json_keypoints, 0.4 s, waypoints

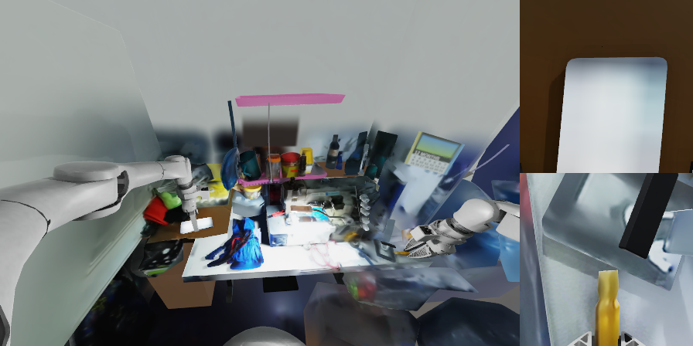R 462 -647 19, 23 4 -97, 97 -6 22, 15. L 622 367 42, 5 2 -100, -93 -35 -5, 108. Base. Camera 47 26 660, 87 0 -49, 0 -100 0
{"right": {"points": [434.4, -651.5, 135.4, 444.8, -645.9, 14.7, 478.6, -648.0, 22.5]}, "left": {"points": [616.4, 365.3, 161.7, 562.3, 344.8, 38.5, 682.0, 390.1, 45.1]}, "base": [0.0, 0.0, 0.000]}

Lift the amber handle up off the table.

{"right": {"points": [435.8, -651.0, 135.1, 453.7, -645.4, 16.1, 473.2, -646.5, 20.7]}, "left": {"points": [611.3, 362.0, 193.9, 561.8, 341.7, 68.3, 682.9, 388.2, 80.7]}}
